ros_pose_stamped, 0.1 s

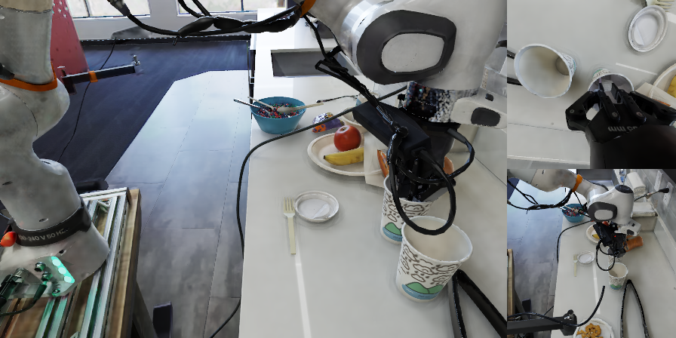R 645 -178 83, 1 1 -100, 1 100 1, 26. Camera 292 -540 446, 17 82 -55, 97 -23 -4
pose: {position: {x: 0.6449, y: -0.1780, z: 0.0833}, orientation: {x: 0.007, y: 1.000, z: 0.003, w: 0.002}}
gripper: {position: 0.0258}

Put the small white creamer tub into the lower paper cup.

pose: {position: {x: 0.6431, y: -0.1777, z: 0.0834}, orientation: {x: 0.007, y: 1.000, z: 0.002, w: 0.000}}
gripper: {position: 0.0001}
